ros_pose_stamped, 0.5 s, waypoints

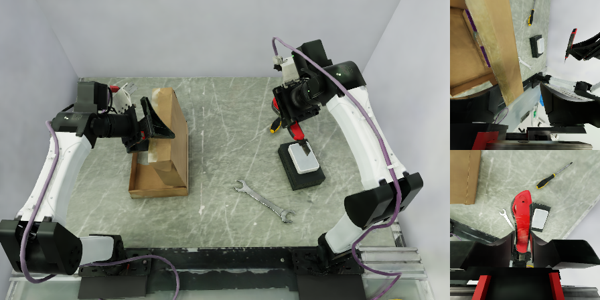R 313 -185 288, 43 21 -88, 45 -89 0, 34. L 267 164 265, 40 -70 -59, -7 -66 75, 89. Camera -189 2 958, 52 -1 -85, -1 -100 1
right_pose: {position: {x: 0.3135, y: -0.1847, z: 0.2877}, orientation: {x: -0.943, y: -0.223, z: -0.239, w: 0.055}}
right_gripper: {position: 0.0338}
left_pose: {position: {x: 0.2670, y: 0.1642, z: 0.2649}, orientation: {x: 0.890, y: 0.054, z: 0.199, w: 0.407}}
left_gripper: {position: 0.0886}

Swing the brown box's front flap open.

right_pose: {position: {x: 0.3135, y: -0.1847, z: 0.2876}, orientation: {x: -0.943, y: -0.223, z: -0.239, w: 0.055}}
right_gripper: {position: 0.0000}
left_pose: {position: {x: 0.2771, y: 0.1157, z: 0.2759}, orientation: {x: 0.904, y: 0.094, z: 0.207, w: 0.363}}
left_gripper: {position: 0.0884}
